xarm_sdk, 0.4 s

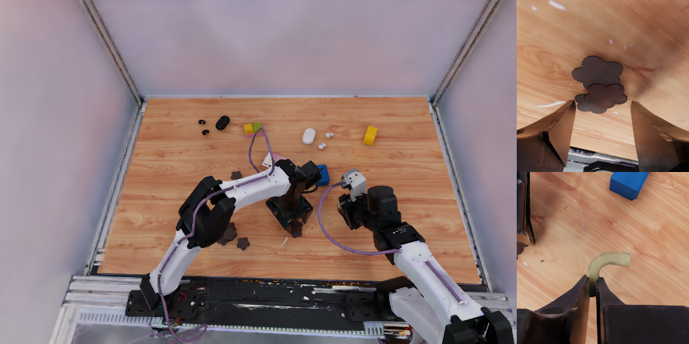R 253 -204 95, 68 44 -59, 55 -84 1, 9. L 238 -72 19, -1 -1 -100, 57 -82 0, 53. Camera -144 -19 973, 51 6 -86, 2 -100 -5
right.set_servo_cartesian([253.0, -203.8, 94.6, 178.7, -53.8, 34.4])
right.set_gripper_position(82)
left.set_servo_cartesian([237.7, -71.6, 19.0, 179.8, 0.5, 34.8])
left.set_gripper_position(494)

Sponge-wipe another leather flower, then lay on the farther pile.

right.set_servo_cartesian([253.1, -203.8, 94.5, 178.8, -53.8, 34.2])
right.set_gripper_position(0)
left.set_servo_cartesian([238.5, -72.4, 12.8, 179.0, 0.6, 34.9])
